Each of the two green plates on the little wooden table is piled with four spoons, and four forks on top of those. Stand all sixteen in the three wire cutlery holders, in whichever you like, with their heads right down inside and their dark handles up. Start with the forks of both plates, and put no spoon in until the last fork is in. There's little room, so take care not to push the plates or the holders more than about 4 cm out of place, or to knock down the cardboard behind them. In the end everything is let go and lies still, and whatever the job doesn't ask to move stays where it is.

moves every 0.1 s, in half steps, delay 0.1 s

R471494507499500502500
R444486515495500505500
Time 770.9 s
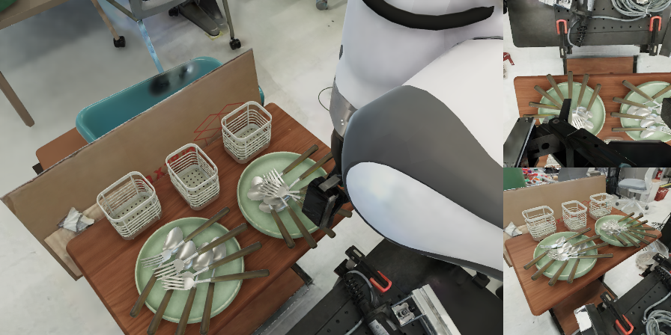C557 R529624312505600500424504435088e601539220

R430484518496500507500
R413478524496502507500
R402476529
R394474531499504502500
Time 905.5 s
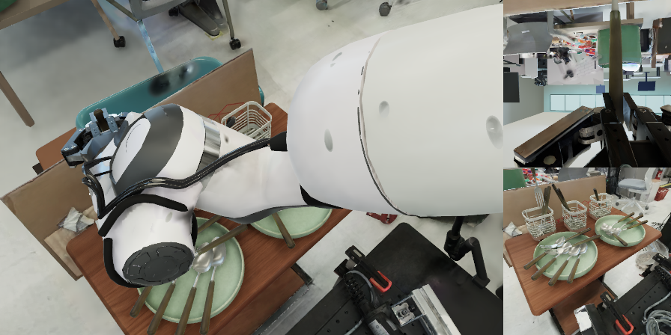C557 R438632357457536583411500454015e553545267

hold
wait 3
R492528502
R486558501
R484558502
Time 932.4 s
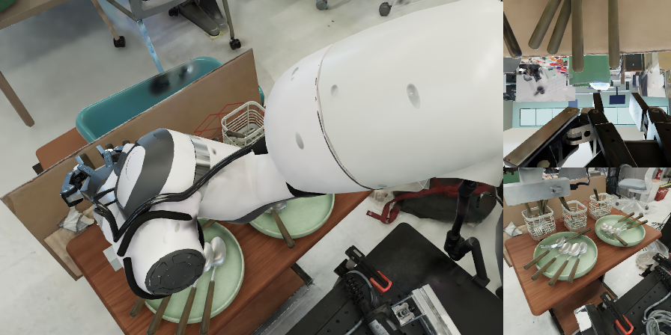C557 R430649350447544573419498442038e551552278

R588486488471538480500
R588494492469540481500
R591496495469540481500
R592498499469542483500
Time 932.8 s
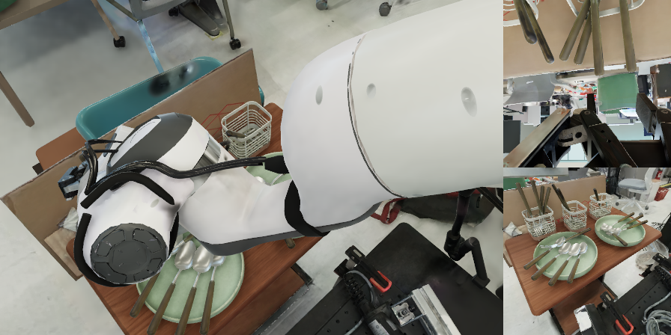C557 R438647348465561571409497458045e554548273

R594500499470542484500
R593504495470542484500
R593506493468542487500
R590510491466542487500
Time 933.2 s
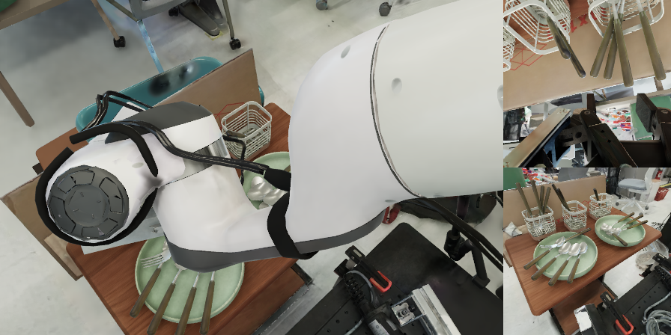C557 R447647349482575564403497477045e556546271

R586510492467542489500
R583512493465542492500
R576514493466542494500
R574516493464542494500
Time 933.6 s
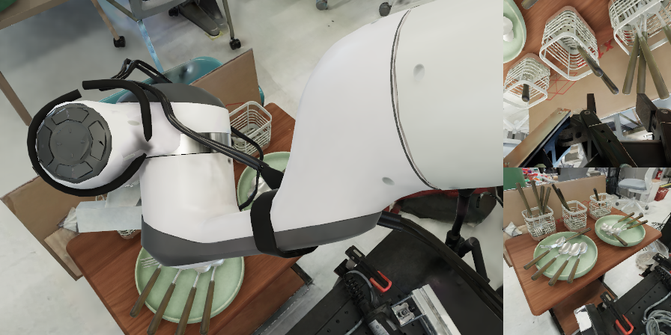C557 R456649348496586551400497497045e557545271

R572518491464544496500
R568522490463544498500
R563528489463542500500
R561532488462542503500
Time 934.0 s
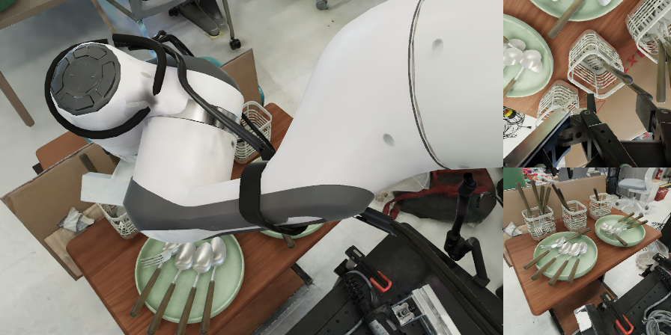C557 R465652349503594535402497518045e559545273

R559536488460542505500
R556536487461542507500
R554536485461542507500
R552538484461540509500
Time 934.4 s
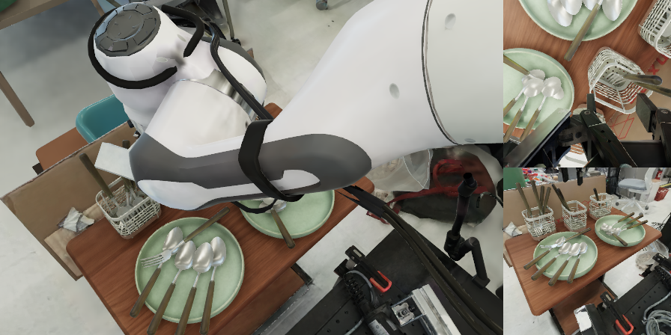C557 R472656349503598517407496538045e561546276

R549538480461540511500
R546540479462540513500
R546542479462542515500
R546546475465542516500
